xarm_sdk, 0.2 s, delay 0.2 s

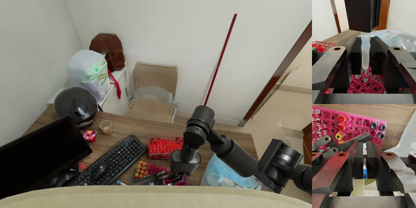R 338 -104 183, 3 0 -100, -8 -100 -1, 4. L 339 -104 141, 37 -91 -18, -93 -36 -4, 10. Base. Camera 120 -2 865, 68 0 -73, 0 -100 1
right.set_servo_cartesian([338.3, -103.8, 182.5, -179.7, -1.9, -4.6])
right.set_gripper_position(40)
left.set_servo_cartesian([339.1, -104.0, 141.5, -167.5, -79.4, -80.9])
left.set_gripper_position(106)
base.move(0.0, 0.0, 0.0)

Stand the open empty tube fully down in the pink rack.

right.set_servo_cartesian([338.0, -103.8, 182.7, -179.6, -1.9, -4.6])
right.set_gripper_position(0)
left.set_servo_cartesian([339.2, -104.0, 141.5, -167.7, -79.4, -80.6])
left.set_gripper_position(352)
